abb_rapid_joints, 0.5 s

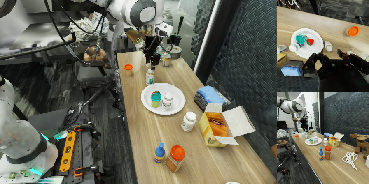R joints 10 12 14 -109 -4 122 19, 565 234 126, 2 0 -100, -10 99 0, 58. Camera 341 -361 549, 19 69 -69, 97 -26 0
MoveAbsJ [9.8,12.1,13.8,-108.9,-4.4,122.1,19.5], vmax, fine, tool0;
g_MoveTo 57.5;

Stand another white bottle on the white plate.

MoveAbsJ [9.8,13.3,13.8,-107.3,-4.4,120.7,19.5], vmax, fine, tool0;
g_MoveTo 58.0;
